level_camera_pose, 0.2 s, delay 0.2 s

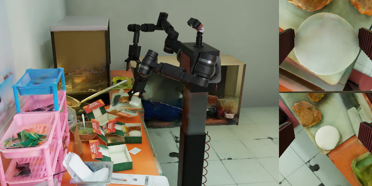R -64 630 2236, -14 97 -21, -85 -1 53, 83. L -42 798 2040, -26 88 40, 83 0 55, 82. Camera 859, 0 34 94, 100 0 0
R484657809486597479415499553083 L490700760474588540583500555082

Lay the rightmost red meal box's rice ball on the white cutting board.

R484657809486597479415499553086 L490701760473588539584501555078
